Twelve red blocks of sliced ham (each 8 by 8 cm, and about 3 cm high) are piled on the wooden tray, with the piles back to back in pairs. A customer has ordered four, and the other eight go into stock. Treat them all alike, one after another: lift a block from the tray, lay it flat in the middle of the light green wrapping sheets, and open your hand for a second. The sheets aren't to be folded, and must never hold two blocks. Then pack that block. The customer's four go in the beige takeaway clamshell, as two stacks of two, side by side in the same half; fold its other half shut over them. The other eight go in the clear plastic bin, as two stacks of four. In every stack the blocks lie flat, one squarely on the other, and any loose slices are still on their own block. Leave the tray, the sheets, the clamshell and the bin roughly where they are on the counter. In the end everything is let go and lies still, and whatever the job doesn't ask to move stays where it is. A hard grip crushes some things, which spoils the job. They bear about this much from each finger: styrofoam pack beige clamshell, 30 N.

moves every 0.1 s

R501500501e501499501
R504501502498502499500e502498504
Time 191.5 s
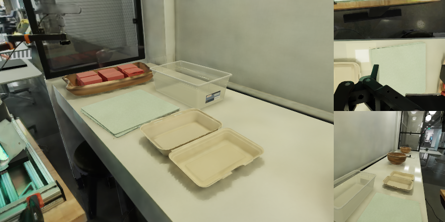C527 R441501409479597507443482580089e354440343

R508503505496505498500e505495508
R514506508494508497500e508492514
R521508512491511496500e512488521
R528511514489514494500e516485527
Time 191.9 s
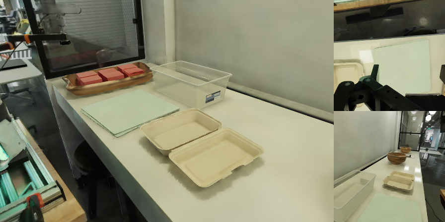C527 R443503412481598504448486585089e355438346

R534513517487517493500e521483533
R538516520485519492500e525482538
R541519524485520491500e530482542
R543522529485520490500e535482545
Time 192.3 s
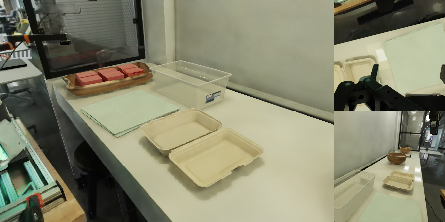C527 R451508418488599494464501593089e361434355

R544526534485521490500e540484546
R543531538486522490500e544486548
R542535544488522489500e548489548
R540540549490522489500e552492548
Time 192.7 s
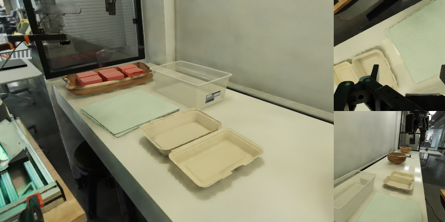C527 R461518430495599484486515598089e372430367

R537545554492521490500e555496547
R533549558495521490500e558500545
R528552563498521491500e560504543
R521555567501521493500e562508540
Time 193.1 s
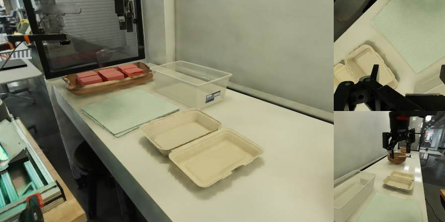C527 R468533447501598480508520598089e386430379

R514555571504522494500e562512537
R507555574506522496500e563516534
R499553577508522498500e562520530
R493549580511523500500e562523526
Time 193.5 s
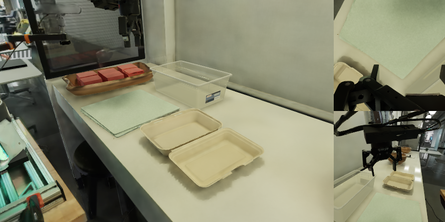C527 R467550468501599486530513595089e402434389

R489543581513524502500e561526521
R486536580515524504500e560528517
R482529579515524507500e557530513
R480521577516525509500e555531510
